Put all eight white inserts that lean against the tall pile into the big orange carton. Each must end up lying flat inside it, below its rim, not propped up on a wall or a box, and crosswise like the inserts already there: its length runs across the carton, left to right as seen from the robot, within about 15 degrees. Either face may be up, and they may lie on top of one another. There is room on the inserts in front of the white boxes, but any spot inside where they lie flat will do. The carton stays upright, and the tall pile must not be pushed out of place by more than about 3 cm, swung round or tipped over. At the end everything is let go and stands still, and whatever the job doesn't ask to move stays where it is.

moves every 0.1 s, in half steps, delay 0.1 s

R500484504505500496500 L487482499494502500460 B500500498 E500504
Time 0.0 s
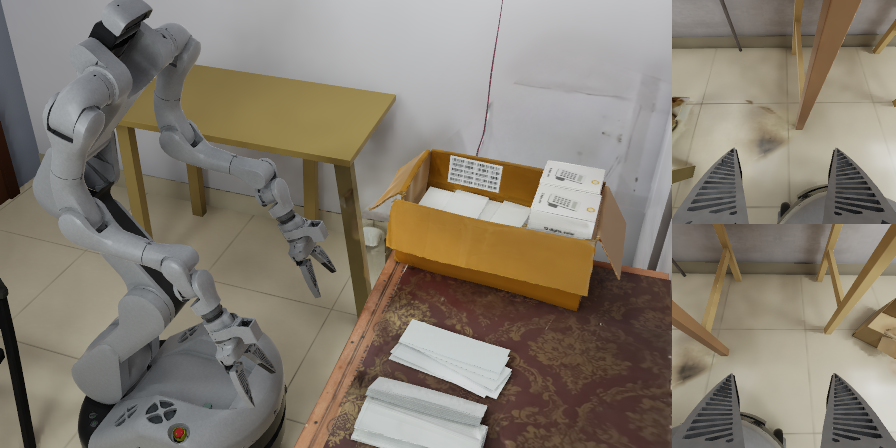C535 R449873597546587481464499407119e344766652 L490873706544588481462499407120e387766759 E500536

R498466507510500492500 L473462497489504500460
R488434513520498486500 L456448502484508502460
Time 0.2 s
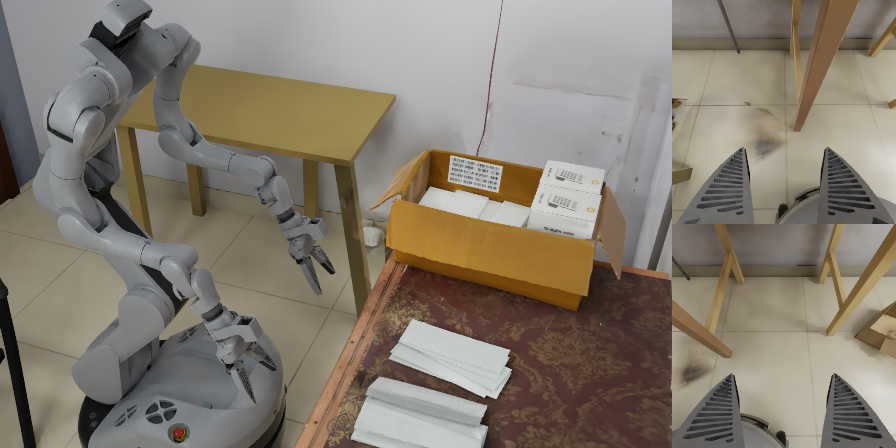C535 R450871598549586483464502407119e343766651 L489870706545587478461497408087e385766761 E500536

R484406521528498478500 L445436502479510502475
R483390522531498475500 L433422504477510502485
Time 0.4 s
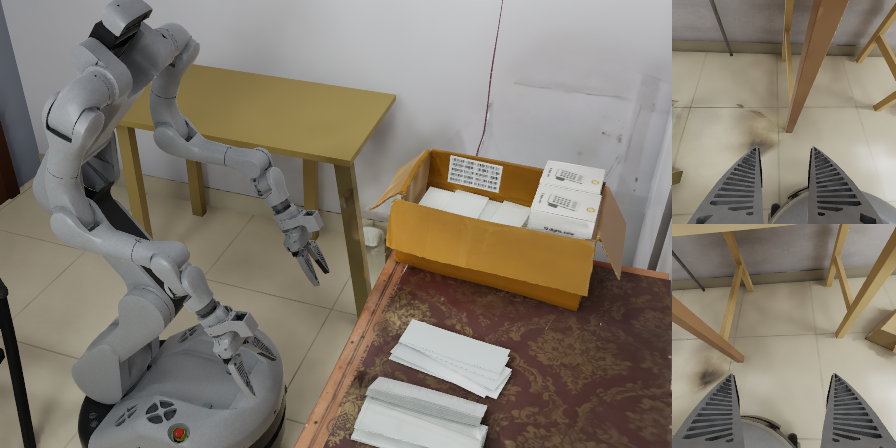C535 R450862600555583491465513407119e339766650 L485864705544585471459490409058e380764766 E500536

R483384528533498474500 L421412500474512504500
R483382528533496474500 L418406499471514503500
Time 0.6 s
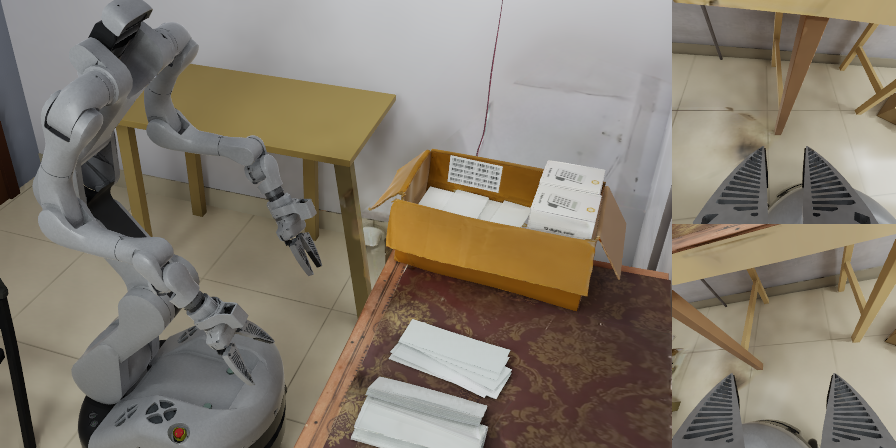C535 R450850602563578501467527409119e333765649 L479855705542582462456482412049e374760772 E500536

R484382530535496474500 L416406500471514503500
R486382525536498477500 L420406499470514501500
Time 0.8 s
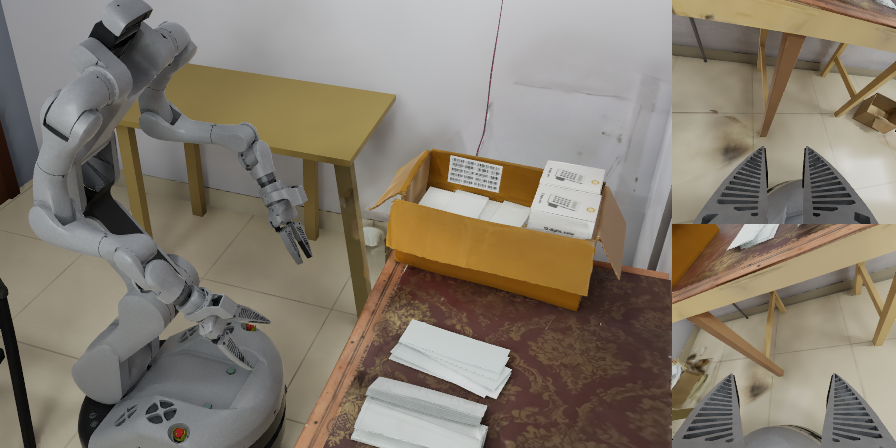C535 R449840604569572509471538412119e330764648 L473847705540579453453474416049e368757777 E500536

R490380523540496482500 L420404499470514501500
R497384510545494495500 L420404499471512503500
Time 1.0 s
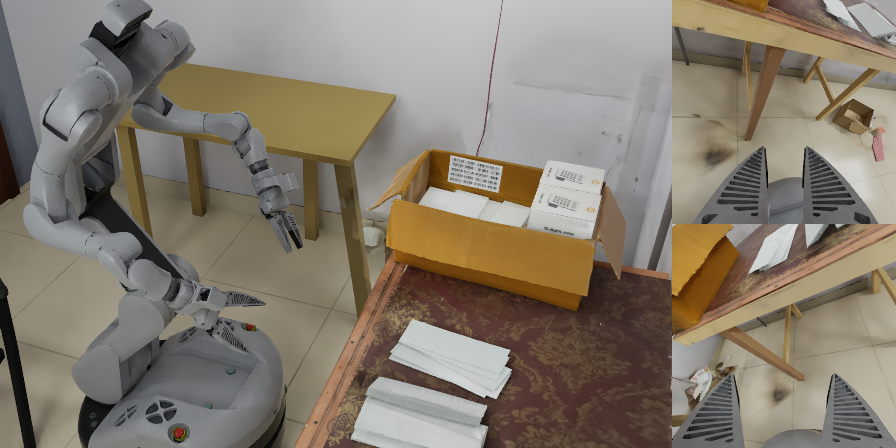C535 R448827606575564518475552418119e328764646 L466837704538573443449465421049e361751783 E500536

R509384495549492505500e499480314 L421404496471512503500
R506400470550488524500e507444251 L421402496470514501500
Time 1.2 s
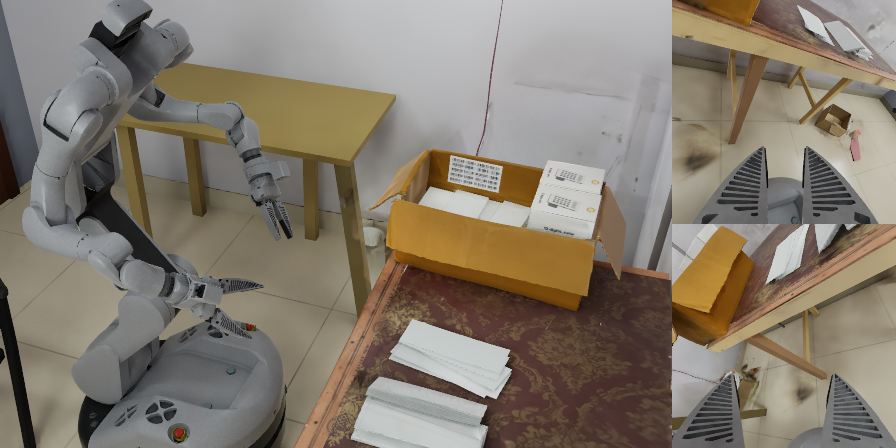C535 R448814610577557531479567429119e329764636 L457824704534565432445455430049e354743788 E500536

R507398452555486537500e530400210 L421402496470514501500
R506396438556484545500e555370202 L424406497473512502500
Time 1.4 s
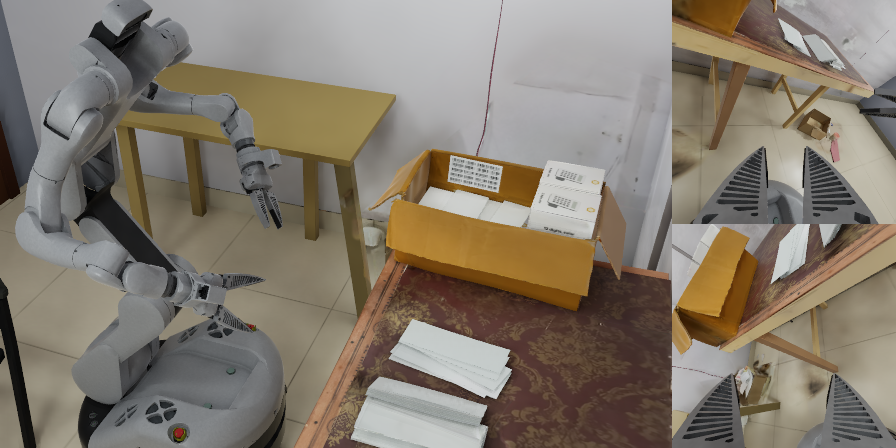C535 R449810611574555538479573435119e329763625 L450813703530557423442448438049e349737791 E500536

R504394421559484552500e580336206 L428408498473512502500
R501404403547490550500e580336246 L444428498477510502500
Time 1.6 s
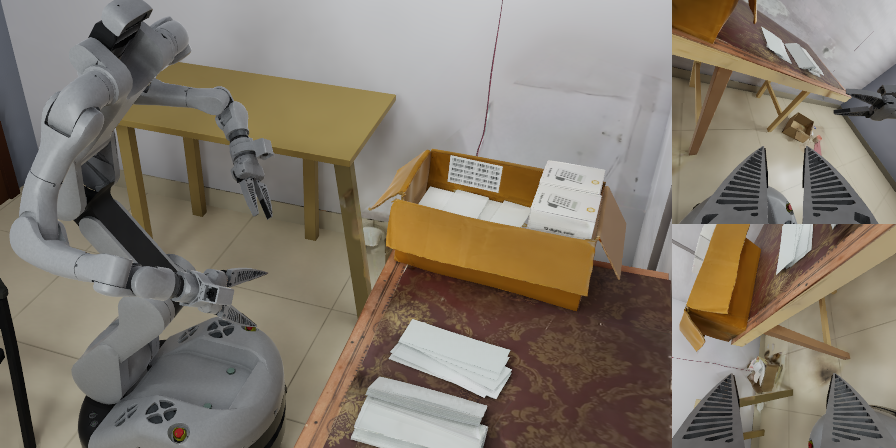C535 R451806614568554550479579443119e332759610 L442804703527549417439441446049e344731793 E500536

R500416378532498545500e574340291 L457448499484506502500
R501436373516506535500e548366353 L467456498487504501500
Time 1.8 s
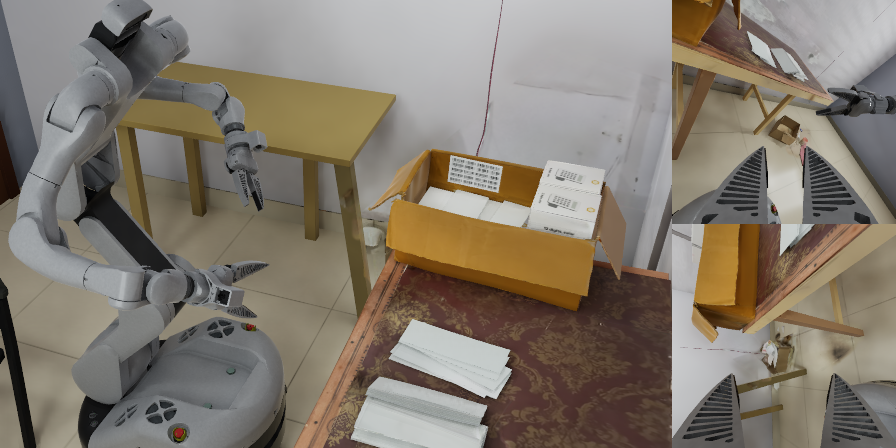C535 R450801615558553562474584453119e337750595 L437797703523543413438437453049e342727794 E500536

R504458389500510517500e518406414 L470458499487504501500
R507484441493506503500 L483476500492502501500
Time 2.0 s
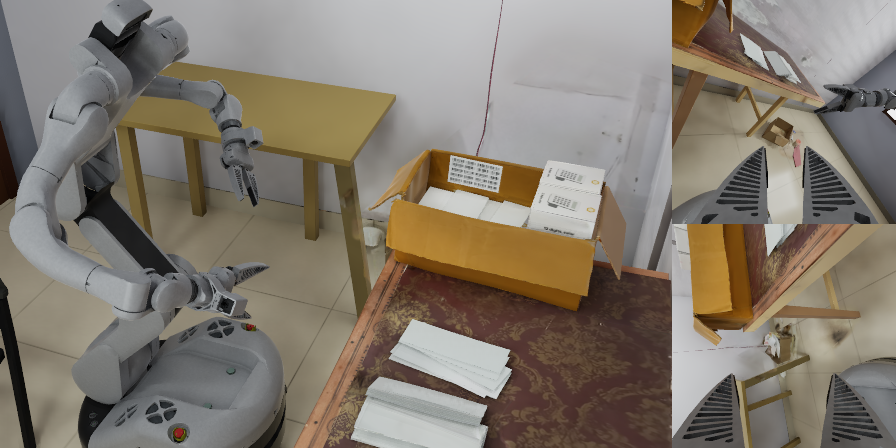C535 R450796605554555564464584458119e341740582 L434793703522539411437435456049e340725794 E500536

R502500489 L494492500
R500502496
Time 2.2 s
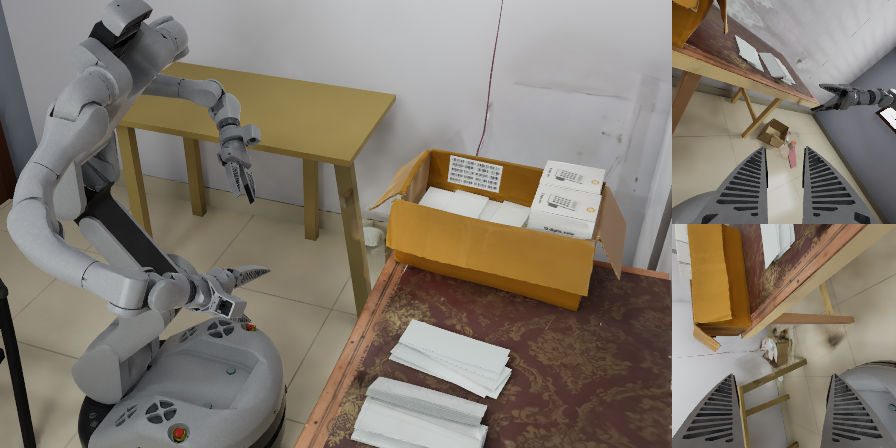C535 R451795601554556562463583458119e341736579 L433791703521537410437434458049e339724794 E500536

hold
hold
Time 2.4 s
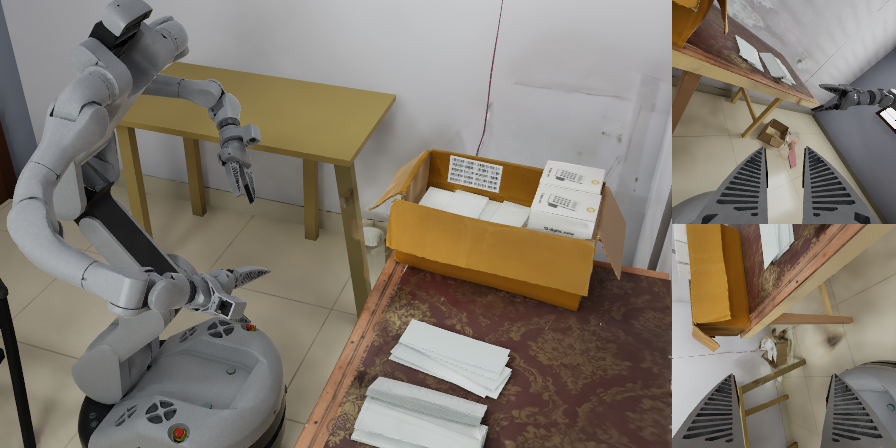C535 R450795601554557562463582457119e341736579 L433791703521537410437434458049e339724794 E500536

B504497501
B508494502
B512491503
B515489503
B517488503
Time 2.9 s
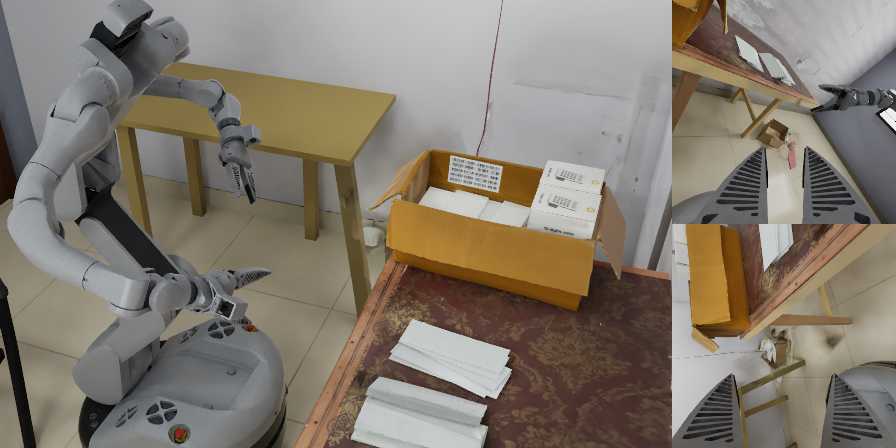C535 R451795600554557562463582457119e342736579 L433791702521537410438434458049e340724794 E500536

B518487503
B518487504
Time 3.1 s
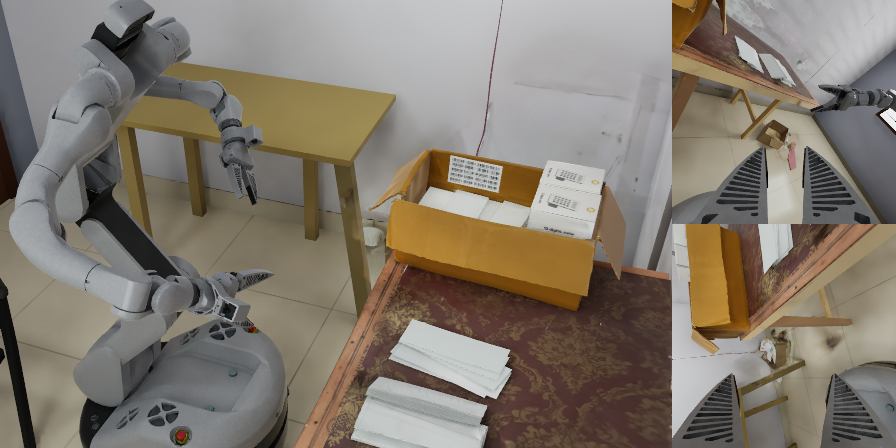C535 R453795598554557562463582457119e343736577 L434791700522537410438434458049e341724792 E500536

B518486504
B518486504
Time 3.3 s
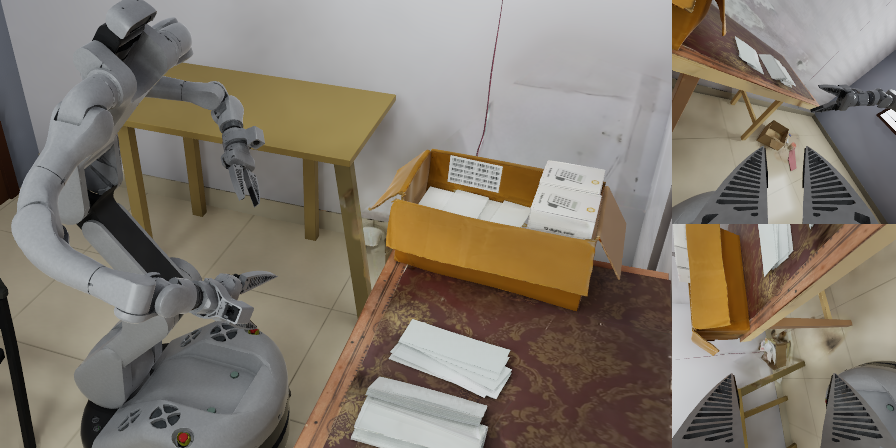C535 R455795596554557562463582457119e345736574 L436791698522537410438434458049e342724789 E500536

B518486504
B518487504
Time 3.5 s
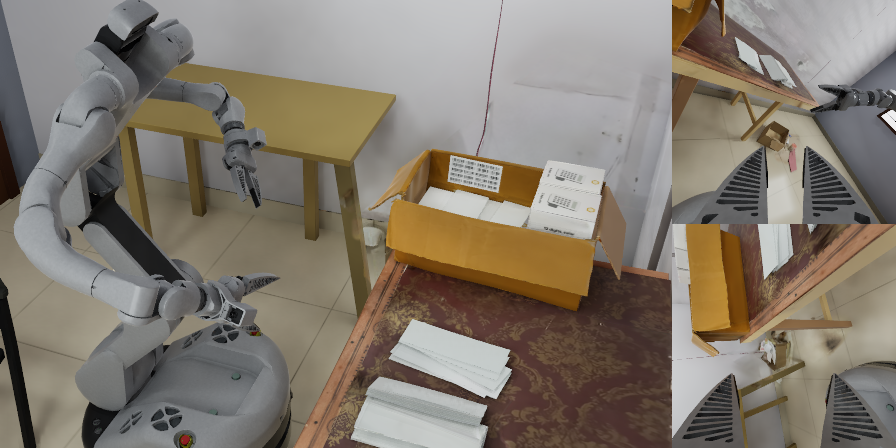C535 R457795594554557562463582457119e347736572 L438791696522537410438434458049e343724787 E500536

B518487504
B518487504
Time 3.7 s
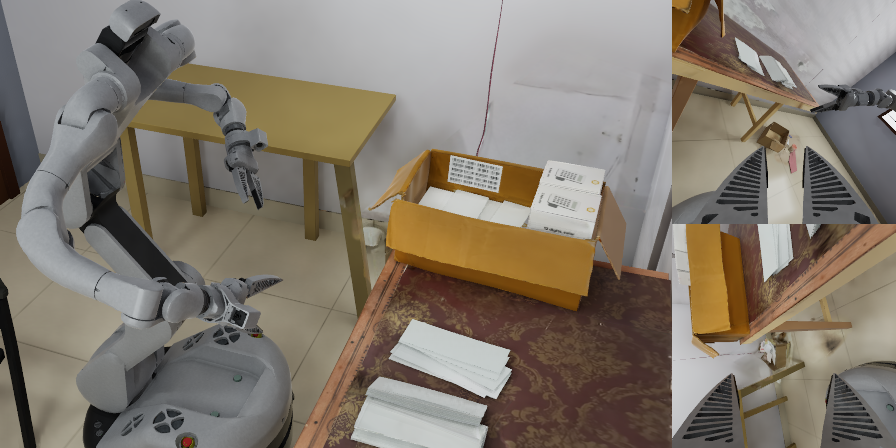C535 R458795592553557563463582457119e349736570 L439791694523537410438434457049e344724785 E500536

B517487503
B517486503
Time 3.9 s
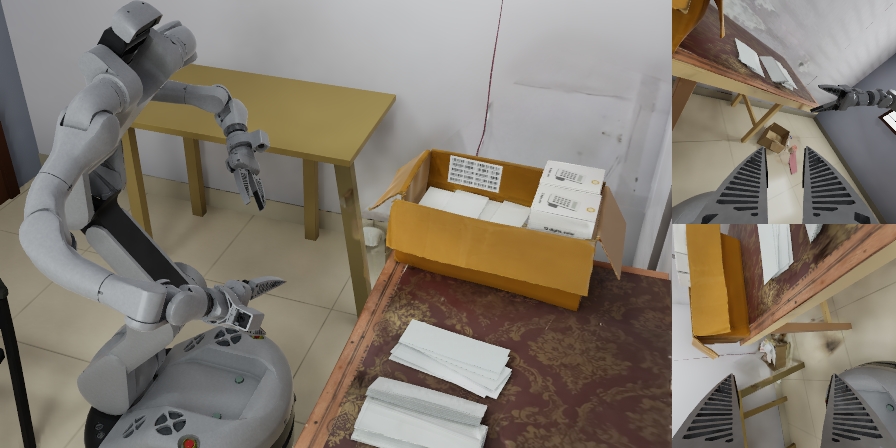C535 R460795590553557563463582456119e351736568 L441791692523537410438434457049e345724782 E500536

B517486504
B518486504
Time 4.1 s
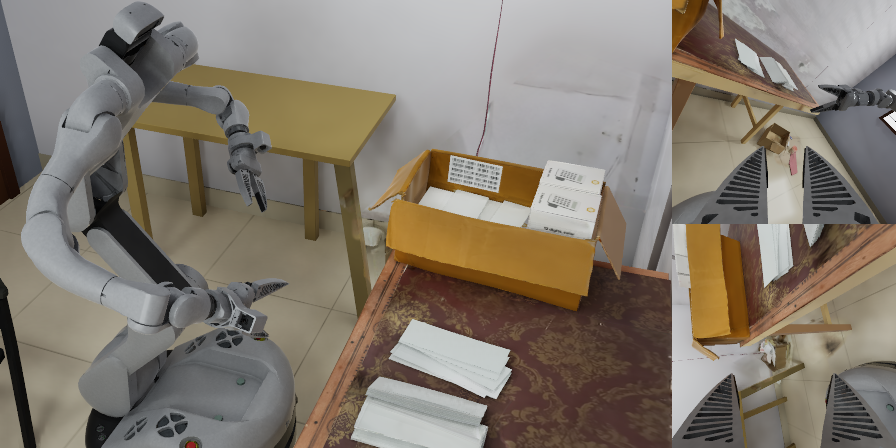C535 R462795589553557563464582456119e353736565 L442791691523537410438434457049e347724780 E500536

B518487504
B518487504
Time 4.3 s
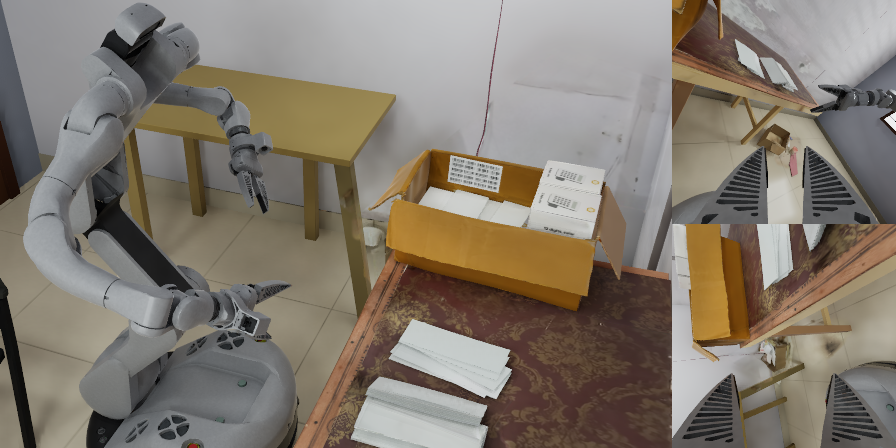C535 R463795587553557563464582456119e354736564 L443791689523537410439434457049e347724779 E500536

B518487504
B518487504
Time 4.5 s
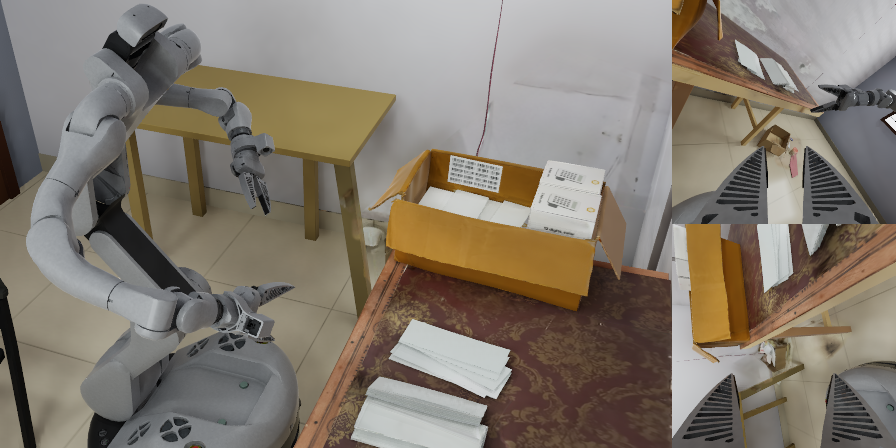C535 R466795585552557563464582456119e357736561 L445791687524537410439434457049e349724776 E500536

B518486504
B518486504
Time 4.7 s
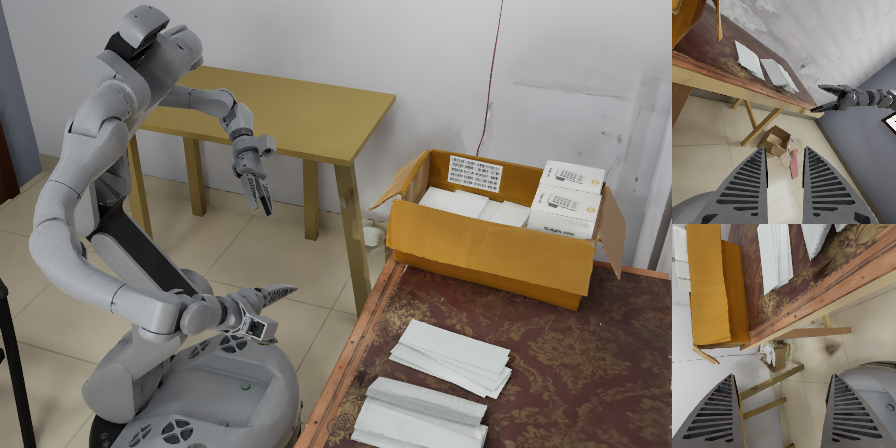C535 R467795584552557563464582456119e358736560 L446791686524537410439434456049e350724774 E500536

B518486503
B518486503
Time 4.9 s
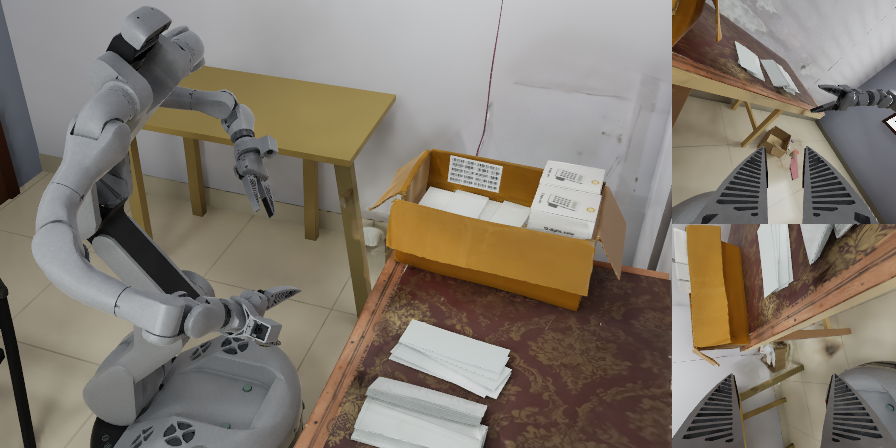C535 R469795582552557564464582456119e360736557 L447791684524537410439434456049e351724772 E500536

B518487504
B518487504
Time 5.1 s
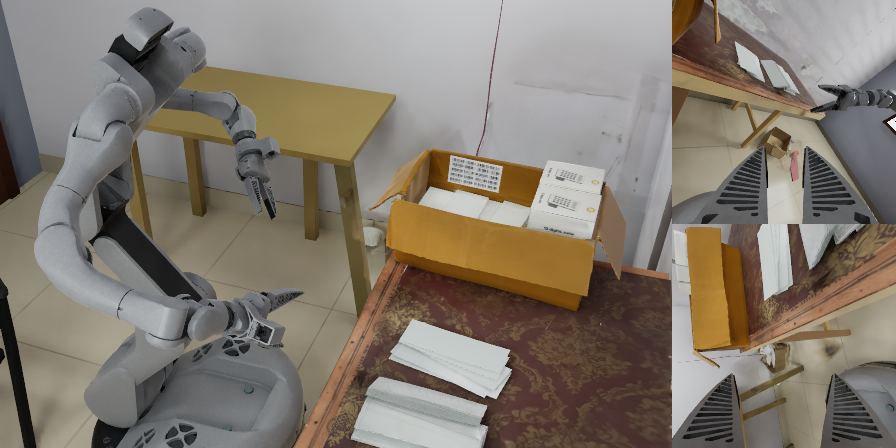C535 R471795580552557564464582456119e362736555 L449791681525537410439434456049e352724770 E500536

B518487504
B518487504
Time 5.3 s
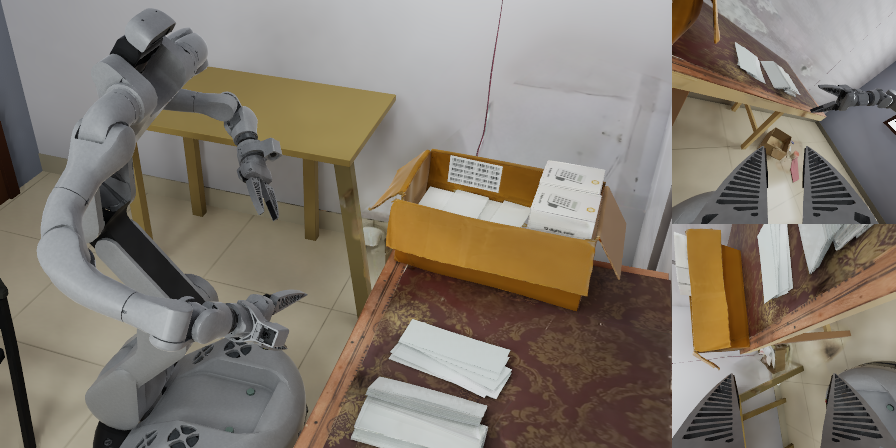C535 R472795579552557564464582456119e364736553 L450791680525537410439434456049e353724768 E500536

B517486504
B517486504
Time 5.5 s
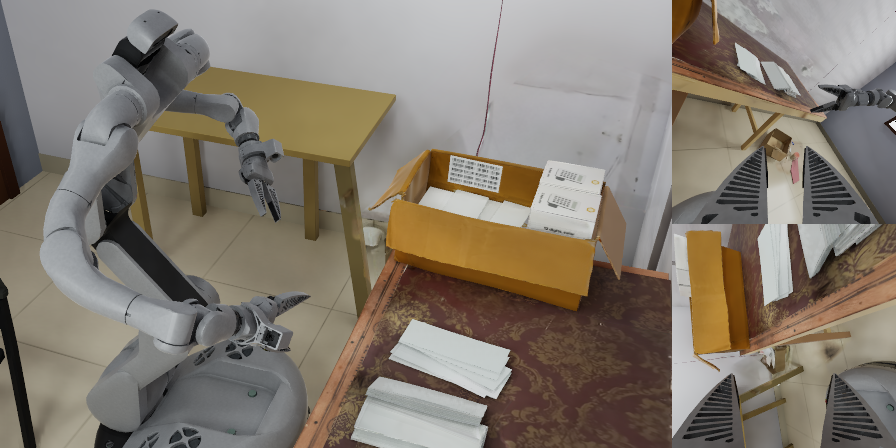C535 R475795577551557564465582455119e366736551 L452791678525537411440434456049e355724765 E500536

B517486504
B518486504
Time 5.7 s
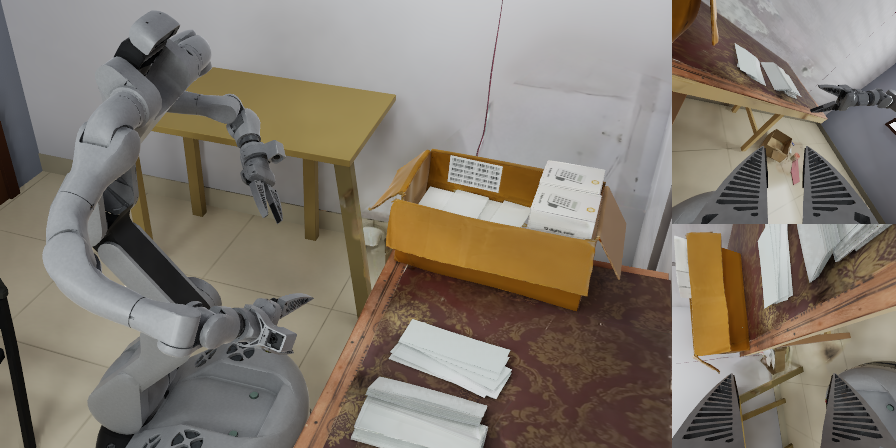C535 R476795575551557564465582455119e368736549 L453791677526537411440434455049e355724764 E500536

B518487504
B518487504
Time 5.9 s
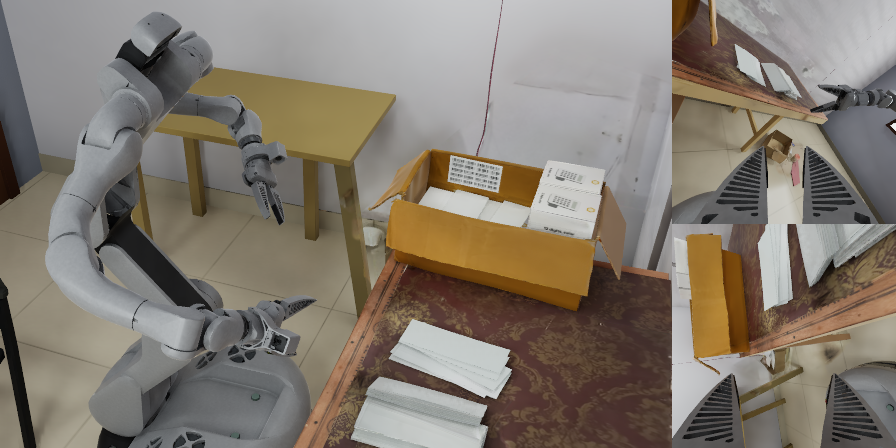C535 R478795574551557565465582455119e369736547 L455791675526537411440434455049e356724762 E500536

B518487503
B518487503
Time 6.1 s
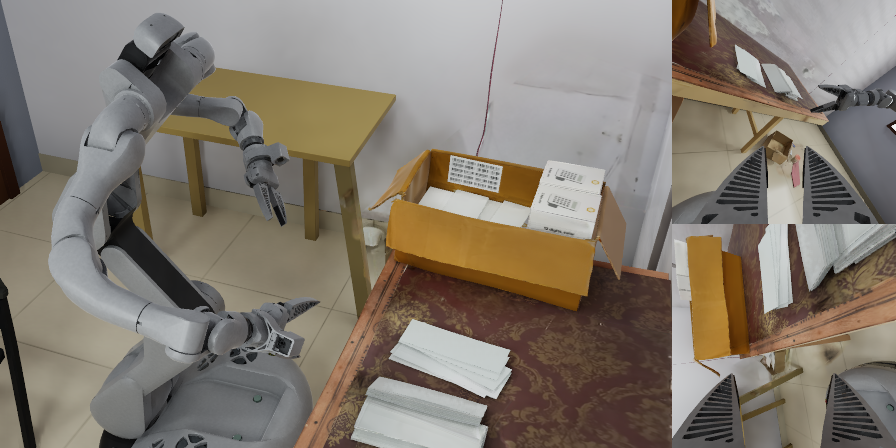C535 R480795572551557565465582455119e371736545 L456791673526537411440434455049e358724759 E500536

B518486504
B518486504
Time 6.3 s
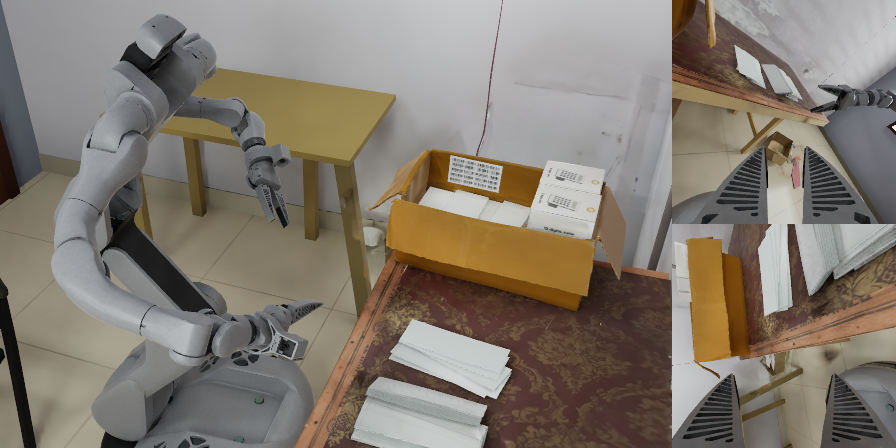C535 R482795570550557565465582455119e374736542 L458791671527537411440434455049e359724757 E500536

B518486504
B518486504
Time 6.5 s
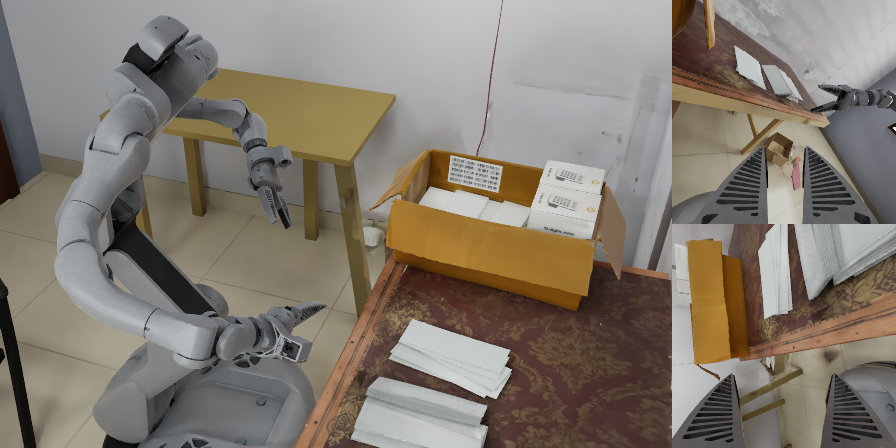C535 R484795568550557565465582455119e376736540 L460791669527537411440434455049e360724755 E500536

B517487504
B517487504
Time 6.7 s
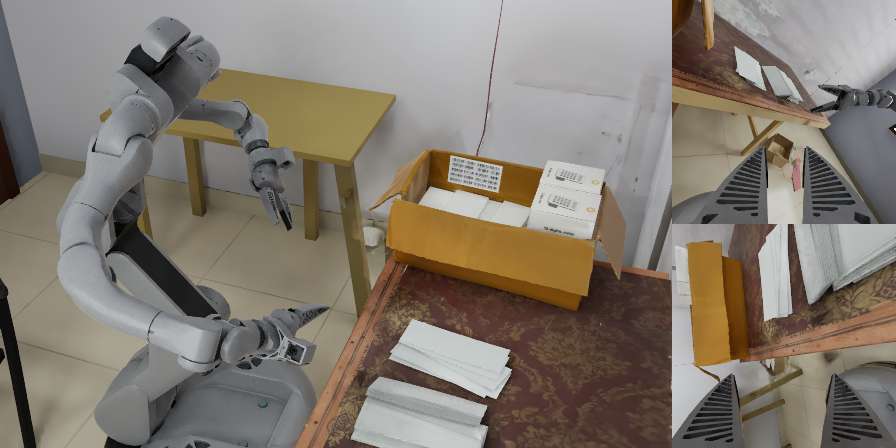C535 R485795567550557565466582455119e377736539 L461791668527537411440434454049e361724753 E500536

B517487504
B518487503
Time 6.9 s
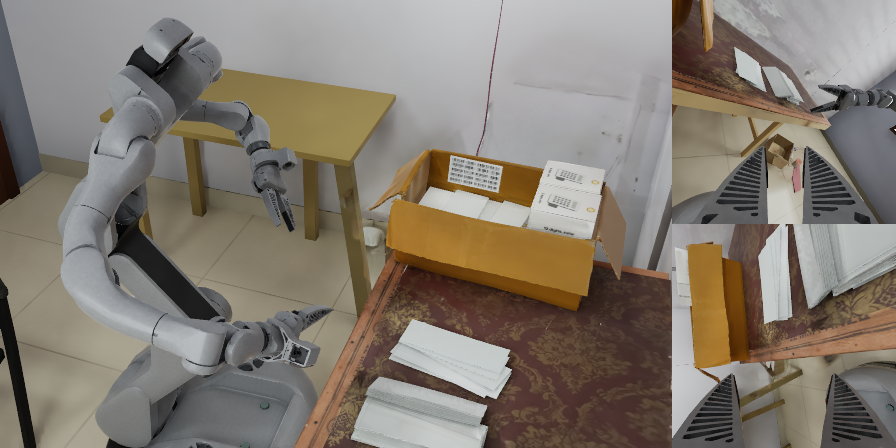C535 R488795565550557566466582455119e380736536 L463791666528537411441434454049e363724750 E500536

B518486503
B518486504
